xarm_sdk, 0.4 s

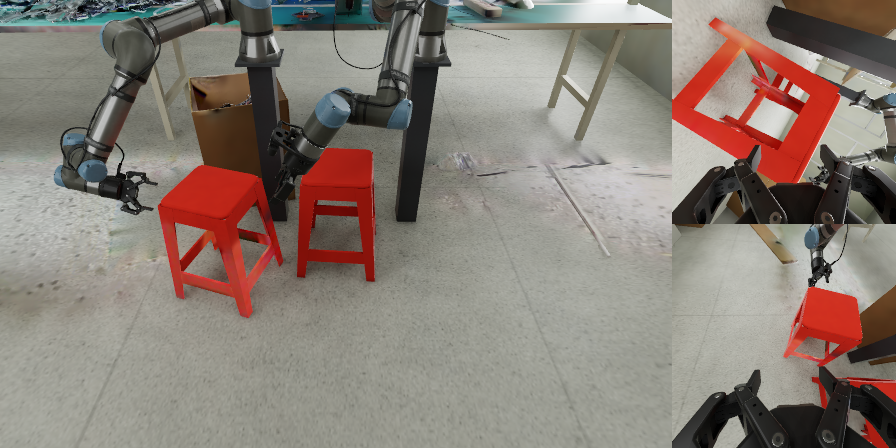R -660 183 -136, 9 56 -82, 100 -2 9, 88. L -398 660 -349, 1 -96 -28, 48 -24 85, 88. Camera -1612 -3 553, 76 2 -64, 1 -100 -1
right.set_servo_cartesian([-659.8, 182.6, -135.8, 173.7, -33.9, 92.1])
right.set_gripper_position(850)
left.set_servo_cartesian([-398.3, 660.3, -348.9, 108.3, 27.0, 9.4])
left.set_gripper_position(850)

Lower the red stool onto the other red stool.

right.set_servo_cartesian([-609.0, 270.6, -254.8, 178.0, -38.3, 78.3])
left.set_servo_cartesian([-423.4, 672.5, -360.5, 130.2, 43.0, 26.3])
